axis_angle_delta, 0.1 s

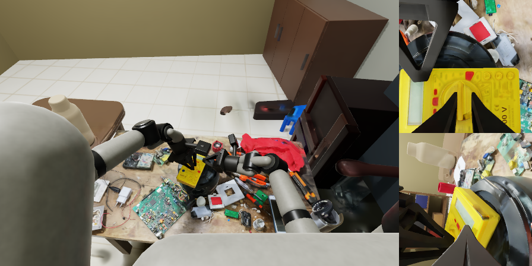R 504 43 146, 40 85 -35, 14 -43 -89, 0. L 474 90 153, -16 -40 -91, -93 38 -1, 15. Base. Camera 66 59 746, 69 1 -72, 0 -100 -1

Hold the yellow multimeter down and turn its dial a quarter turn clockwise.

right position: -0.2 -0.2 0.0; rotation: -0.90 0.42 -0.11 1.1
left position: 0.0 -0.3 0.4; rotation: -0.46 -0.85 0.24 0.5; gripper: 1.6
base: 0.0 0.0 0.0
